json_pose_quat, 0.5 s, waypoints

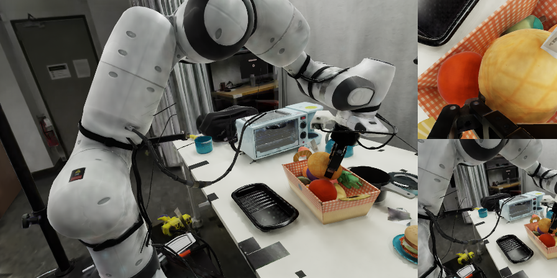R 634 -25 126, -15 27 -95, 88 48 0, 77. Camera 35 -414 521, 41 85 -33, 86 -48 -17
{"arm": {"position": [0.634, -0.025, 0.126], "rotation": [0.138, -0.506, -0.848, -0.079], "gripper": 0.077}}

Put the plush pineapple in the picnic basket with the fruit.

{"arm": {"position": [0.635, -0.025, 0.123], "rotation": [0.134, -0.509, -0.846, -0.083], "gripper": 0.041}}
